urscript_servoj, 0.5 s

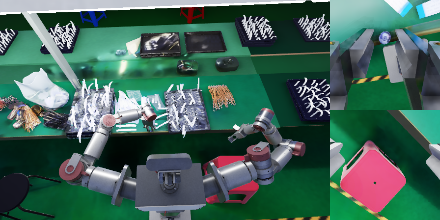R joints 135 -27 -87 -123 85 129 12, 317 -460 167, 31 3 -95, 63 -76 18, 82. L joints -1 91 25 -49 -110 67 -50, 445 128 21, 1 -1 -100, -21 -98 0, 23. Camera -189 8 1344, 52 0 -85, -4 -100 -2
servoj([2.3648, -0.4705, -1.5152, -2.1400, 1.4830, 2.2454, 0.2179]) # right
rq_move(2) # right
servoj([-0.0178, 1.5832, 0.4446, -0.8536, -1.9203, 1.1763, -0.8697]) # left
rq_move(183) # left

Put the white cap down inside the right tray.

servoj([-0.0042, 1.5894, 0.4494, -0.8414, -1.9189, 1.1678, -0.8652]) # left
rq_move(255) # left
